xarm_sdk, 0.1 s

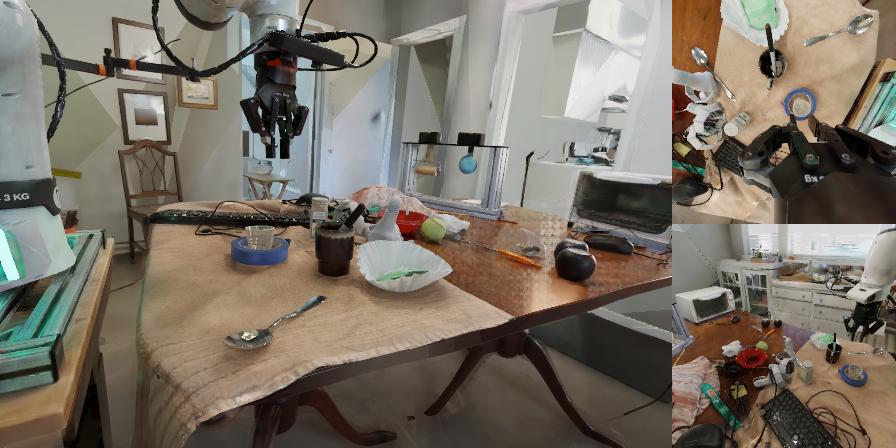R 398 -36 213, 3 -8 -100, -95 -31 0, 28. Camera 197 -658 236, 46 86 -23, 89 -46 6
arm.set_servo_cartesian([398.3, -36.2, 213.0, -180.0, -4.6, -71.7])
arm.set_gripper_position(270)

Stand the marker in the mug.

finish()
